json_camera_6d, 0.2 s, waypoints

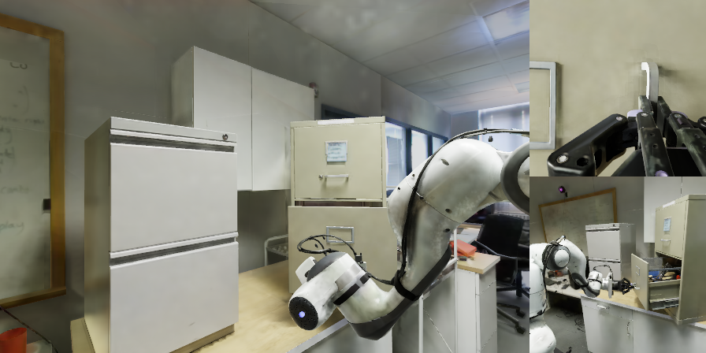R 250 313 830, 50 8 86, 0 100 -9, 11. Camera 525, -1 -100 1
{"arm": {"position": [0.250, 0.313, 0.830], "rotation": [0.867, -0.046, -0.496, -0.001, 0.996, -0.093], "gripper": 0.011}}

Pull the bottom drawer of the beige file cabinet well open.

{"arm": {"position": [0.230, 0.311, 0.756], "rotation": [0.876, -0.037, -0.480, -0.009, 0.996, -0.093], "gripper": 0.000}}
